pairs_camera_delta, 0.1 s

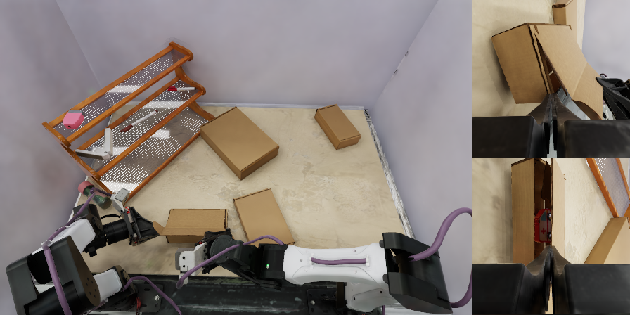R -82 215 731, -73 -10 67, 0 -99 -14, 2. L -226 213 792, 83 -21 52, 36 -53 -77, 0. Camera 856, 0 -56 -83

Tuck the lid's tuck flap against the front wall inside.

R: grip=-1 | L: position x=+10 y=-4 z=+0 rotation rx=+0.2 ry=+0.5 rz=-0.4
